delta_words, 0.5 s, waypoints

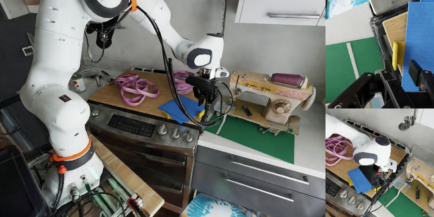R 205 507 724, -1 100 -1, -72 0 69, 34. Camera 646, -1 59 81, 100 2 0

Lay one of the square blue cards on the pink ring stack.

R right 5 down 53 away 1 tipright 1 close 1
